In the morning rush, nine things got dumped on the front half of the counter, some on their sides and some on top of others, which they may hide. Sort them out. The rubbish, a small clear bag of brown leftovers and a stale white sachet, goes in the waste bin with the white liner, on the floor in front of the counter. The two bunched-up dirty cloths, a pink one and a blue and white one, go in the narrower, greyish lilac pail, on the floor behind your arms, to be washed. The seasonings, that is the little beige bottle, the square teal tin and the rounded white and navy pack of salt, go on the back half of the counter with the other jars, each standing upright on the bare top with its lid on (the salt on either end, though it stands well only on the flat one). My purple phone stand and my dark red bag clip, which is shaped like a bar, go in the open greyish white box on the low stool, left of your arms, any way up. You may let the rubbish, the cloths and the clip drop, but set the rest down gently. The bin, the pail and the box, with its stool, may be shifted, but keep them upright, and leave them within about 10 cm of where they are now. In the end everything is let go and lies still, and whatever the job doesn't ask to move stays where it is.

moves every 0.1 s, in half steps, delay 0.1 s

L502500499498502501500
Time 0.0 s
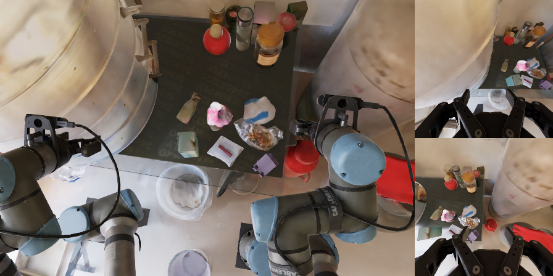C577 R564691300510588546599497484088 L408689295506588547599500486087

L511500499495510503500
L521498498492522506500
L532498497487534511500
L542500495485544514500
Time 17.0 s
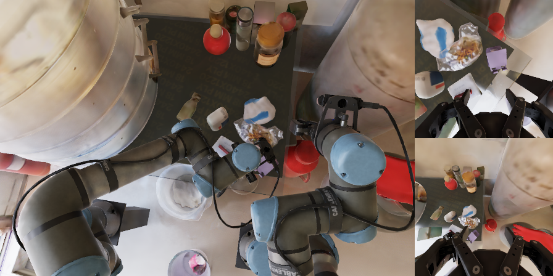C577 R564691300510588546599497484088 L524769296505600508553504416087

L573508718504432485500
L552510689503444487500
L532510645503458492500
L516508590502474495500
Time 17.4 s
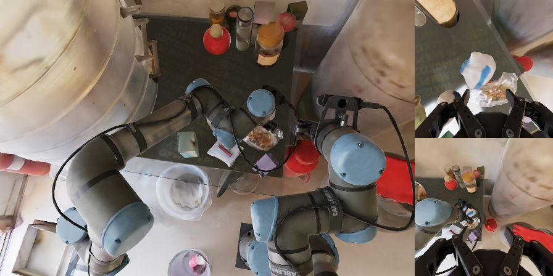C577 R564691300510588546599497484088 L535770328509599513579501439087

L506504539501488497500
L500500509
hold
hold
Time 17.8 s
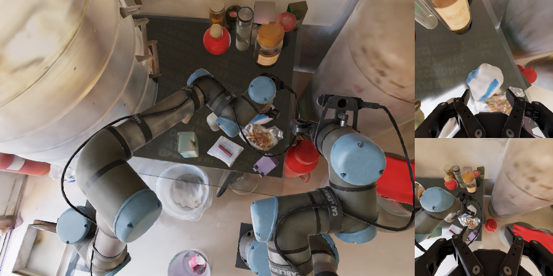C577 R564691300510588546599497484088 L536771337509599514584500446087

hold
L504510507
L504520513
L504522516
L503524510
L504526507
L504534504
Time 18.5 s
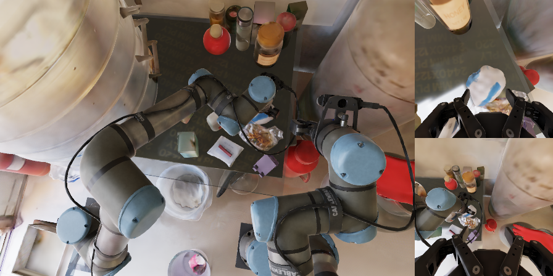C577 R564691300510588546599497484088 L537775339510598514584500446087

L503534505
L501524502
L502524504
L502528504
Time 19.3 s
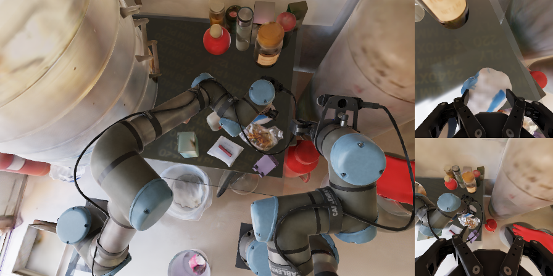C577 R564691300510588546599497484088 L538785340510598515584500446087

L501508502500500500460
L501506502500500500460
L500506500501500502460
L499504498501500502460
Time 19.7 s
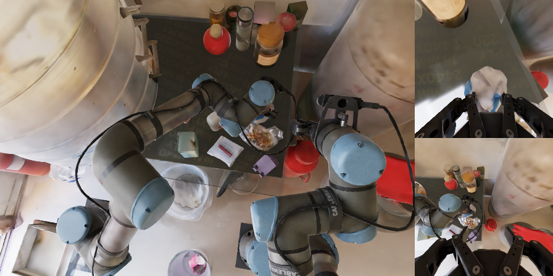C577 R564691300510588546599497484088 L538786341510598515584500446050

L499504498500500500460
L499502498498500501460
L500502500498500501460
L493462490501502502460
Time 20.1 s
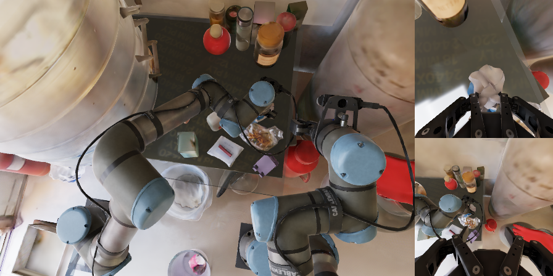C577 R564691300510588546599497484088 L538787340509598515584500446040

L487424479504502498460
L472400458506504499490
L465408444506506499490
L456418430507506501490
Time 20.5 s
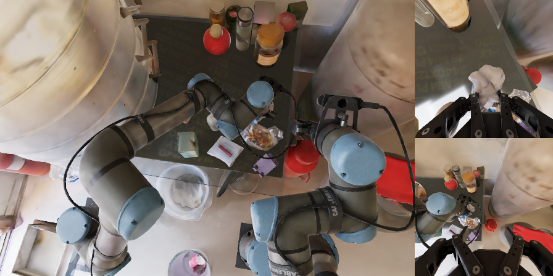C577 R564691300510588546599497484088 L535775336510598517583501445040

L454422427507506501490
L470450453504504500490
L488478481
hold
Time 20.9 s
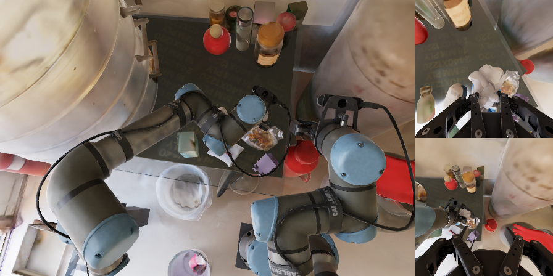C577 R564691300510588546599497484088 L528763325510597520581503442040

hold
hold
L497500481
L490500431499502503490
L475500360497504504490
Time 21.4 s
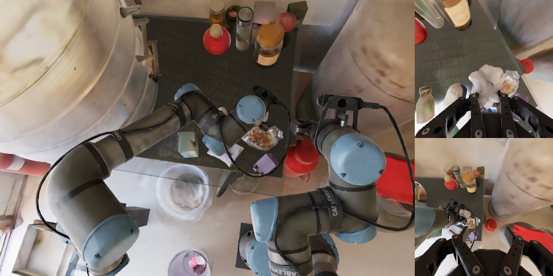C577 R564691300510588546599497484088 L528763323510598519581503442040

L453502295496506504490
L424508254494506505490
L393516236495506507490
L363524240496506509490
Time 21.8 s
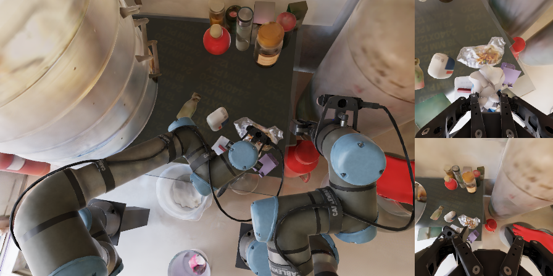C577 R564691300510588546599497484088 L517765285507598516579504439040

L342534259496508509490
L334538290497508508490
L342540333499506507490
L370534379501504506490
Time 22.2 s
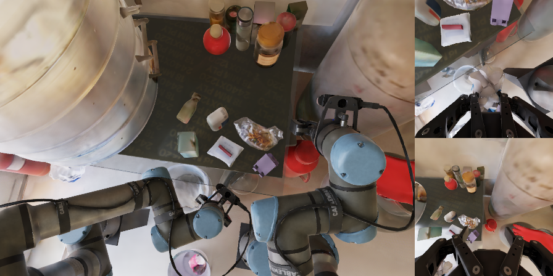C577 R564691300510588546599497484088 L489772243502599513576507435040

L416522430
L463508471
L492500493
hold
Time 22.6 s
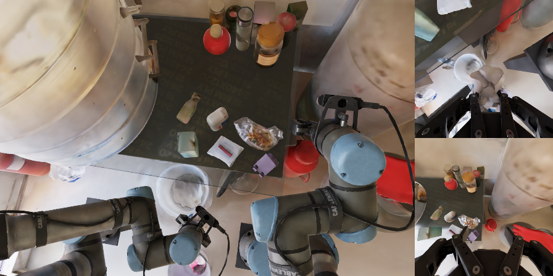C577 R564691300510588546599497484088 L475776230500599513575509434040

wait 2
L505510488
L514542453496500500490
L521588400494498501490
L512632349489496501490
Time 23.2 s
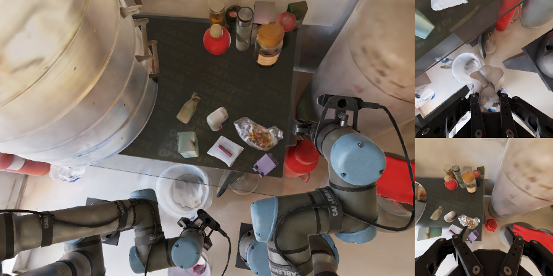C577 R564691300510588546599497484088 L477782222500599511575507434040

L488660316490496503490
L455674303491496504490
L423672310492496506490
L400656335495496507490
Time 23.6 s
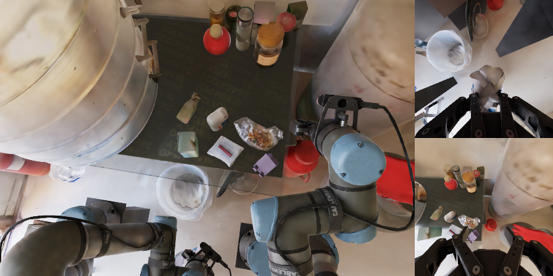C577 R564691300510588546599497484088 L473808192499600506576505436040

L401624378495496507490
L428580424
L466536468
L491510491
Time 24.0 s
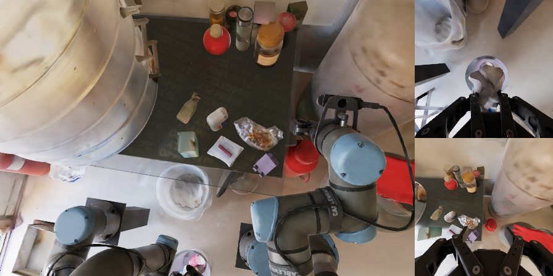C577 R564691300510588546599497484088 L458829171495600503578506437040

hold
hold
hold
L500498500500500500540
L500496500500500500540
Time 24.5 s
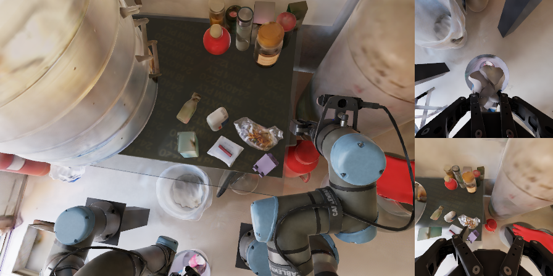C577 R564691300510588546599497484088 L458830171495600503577506437040

L500496500500500500540
L500498500500500500540
L498500501500500500527
L498498501500500500514
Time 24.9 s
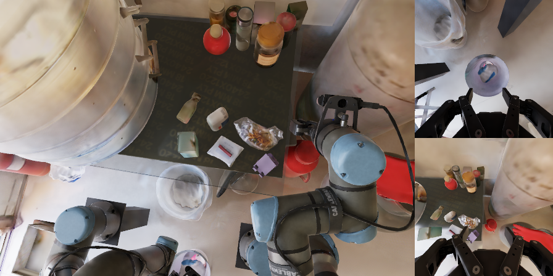C577 R564691300510588546599497484088 L458829171495600503577506437080

L504458518500494500500
L511416535501486497500
L517390556500476496500
L516396568502472495500
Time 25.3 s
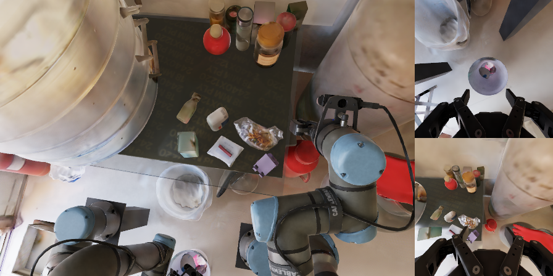C577 R564691300510588546599497484088 L459817176496600503582505443087

L518400576500470496500
L516400577501470497500
L518402576500468496500
L518404576502468495500
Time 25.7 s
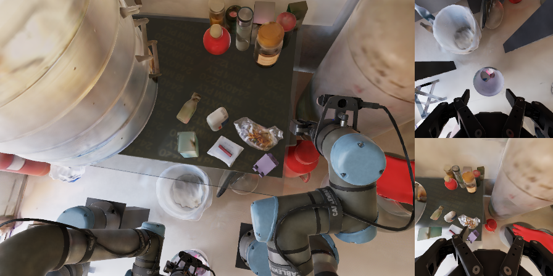C577 R564691300510588546599497484088 L462801188497600503591504458087

L519404578502468495500
L517404579500468496500
L520402580500468496500
L520404580500468496500
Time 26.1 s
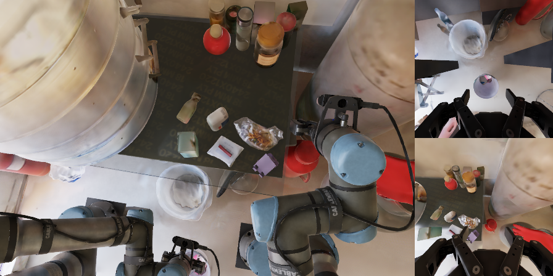C577 R564691300510588546599497484088 L465784203500600503597501477087

L513438549501480497500
L506474521499492498500
hold
hold
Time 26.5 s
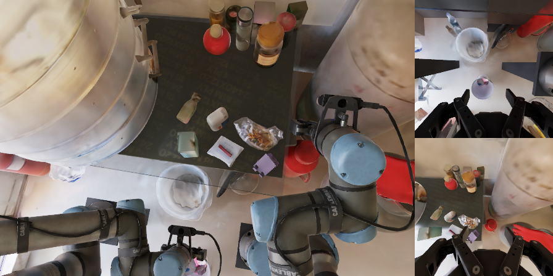C577 R564691300510588546599497484088 L467774211501600503599499488087

hold
hold
L515498508499494498500
L555492530496476496500
L615484570489450492500
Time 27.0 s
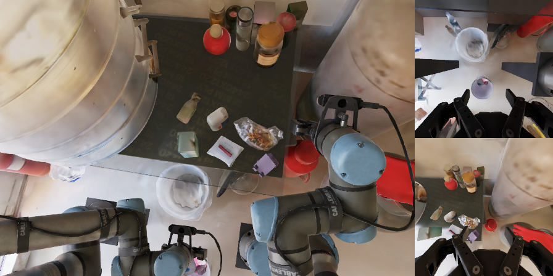C577 R564691300510588546599497484088 L470773212502600502600498493087

L666480618484424490500
L695482671478408487500
L701488723477398485500
L626496658484434490500
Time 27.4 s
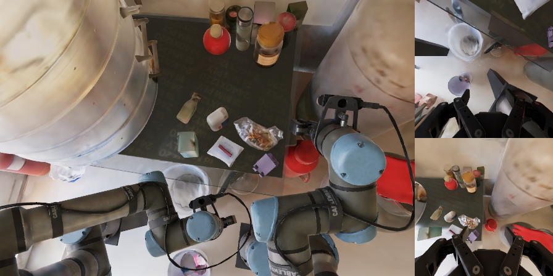C577 R564691300510588546599497484088 L498770235510599494592493539087

L614502682484432490500
L607508722480424487500
L590508699485432487500
L559514690486442489500
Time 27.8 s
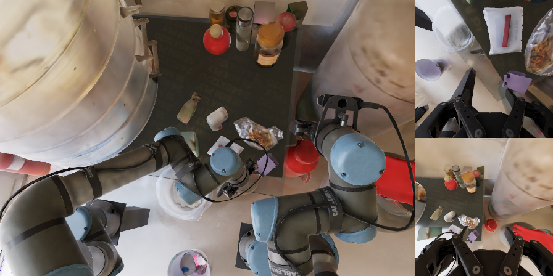C577 R564691300510588546599497484088 L521771273521597490563494578087

L544516695486442489500
L543520733482434487500
L519516645488458490500
L505508564496482496500
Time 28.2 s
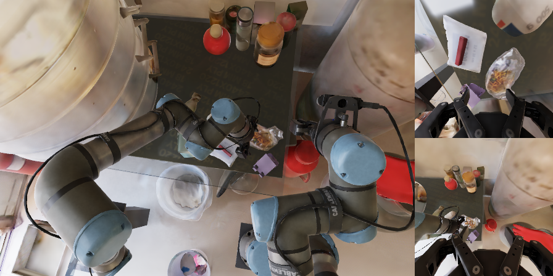C577 R564691300510588546599497484088 L529774311533594491528500596087

L501504515
hold
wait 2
L501510506498504501500
L500520513498508501500
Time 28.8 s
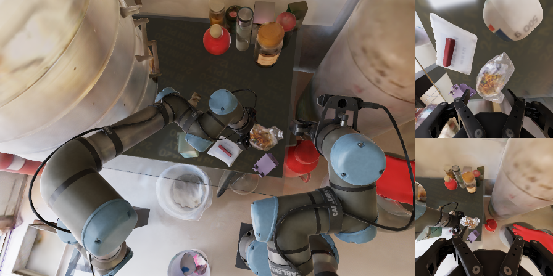C577 R564691300510588546599497484088 L529774313533594491526500597087

L501522515498508501500
L504524507
L509526500
L511530499
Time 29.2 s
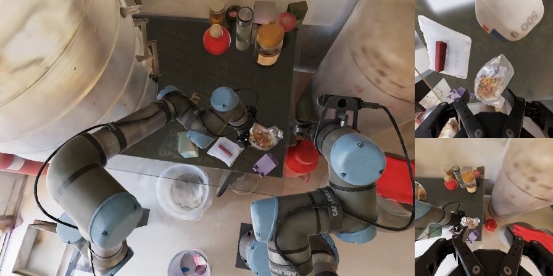C577 R564691300510588546599497484088 L530778314532594489530501596087

L512532496
L510532497
L512532496
L510528497
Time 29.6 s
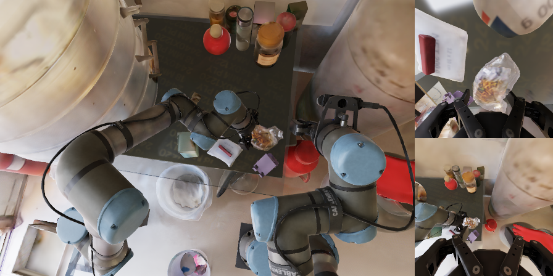C577 R564691300510588546599497484088 L532784314532594489530501596087

L508520498500500500460
L504512500502500499460
L503506501502500499460
L500504500500500500460
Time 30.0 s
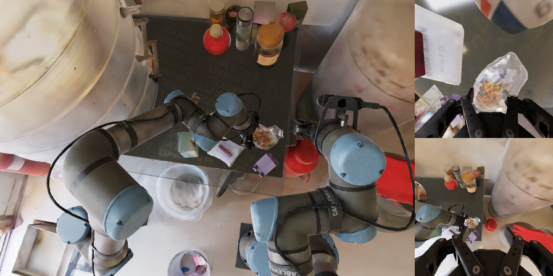C577 R564691300510588546599497484088 L533787313533594490530500596061

L500502500498500501460
L500500500498500501460
L500500500500500500461
L500500500500500500461
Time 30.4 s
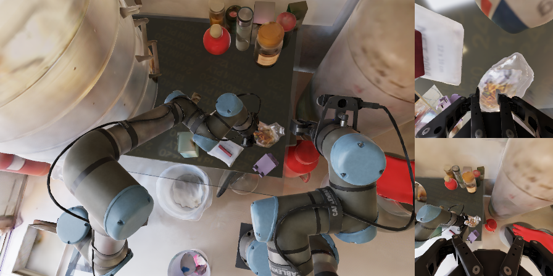C577 R564691300510588546599497484088 L533788313532594489530501595039

L497468499501500502461
L495434498
L487408496503496505490
L480408492504494509490
